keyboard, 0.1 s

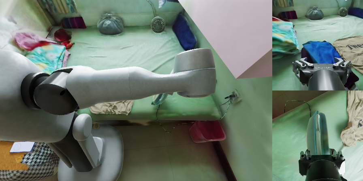R 236 755 526, -1 90 43, -90 -20 39, 66. L -719 757 481, 25 57 79, 96 0 -30, 101. Camera 958, 0 84 55, 100 0 0

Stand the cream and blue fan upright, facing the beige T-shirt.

R> a2 s2 q1 x41
